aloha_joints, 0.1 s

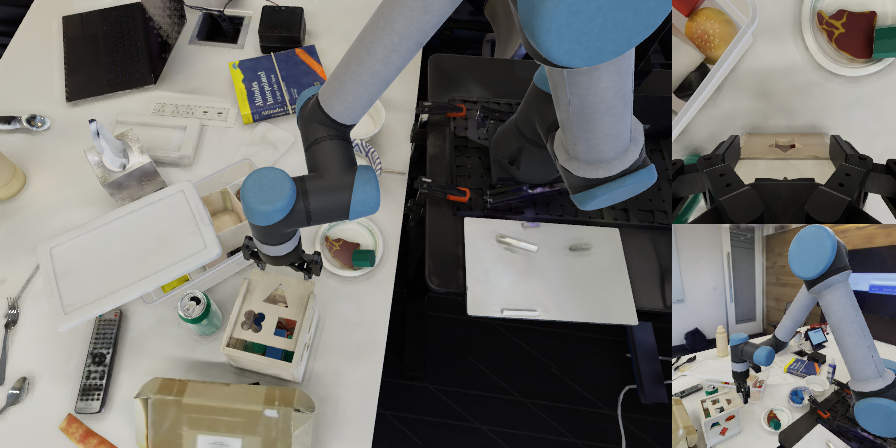R joints -165 -59 118 -150 -90 115, 469 265 131, 1 0 -100, -99 16 -1, 79. Camera 353 583 964, 3 -45 -89, -100 -7 0
[-2.876, -1.031, 2.061, -2.609, -1.572, 2.001, 0.93]

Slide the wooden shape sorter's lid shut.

[-2.850, -1.011, 2.031, -2.594, -1.573, 2.026, 0.93]
